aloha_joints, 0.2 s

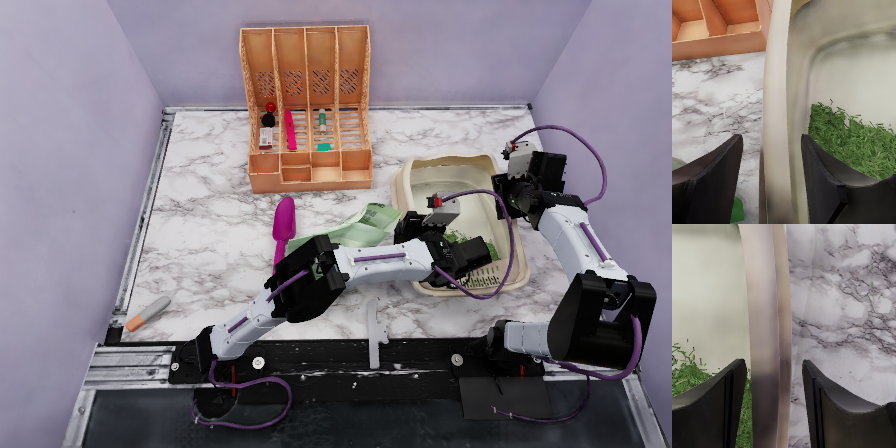R joints -9 74 50 -22 -1 -19, 334 -367 119, 67 -9 -74, 9 -98 20, 45. L joints -75 134 112 -48 -72 -55, 286 -120 117, 94 16 -28, 10 -97 -23, 43. Camera -176 61 928, 50 -2 -87, -2 -100 1
[-1.303, 2.335, 1.951, -0.836, -1.258, -0.968, 0.50, -0.164, 1.290, 0.865, -0.383, -0.025, -0.332, 0.51]

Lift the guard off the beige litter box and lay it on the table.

[-1.296, 2.327, 1.951, -0.833, -1.237, -0.964, 0.00, -0.165, 1.285, 0.859, -0.381, -0.028, -0.329, 0.00]
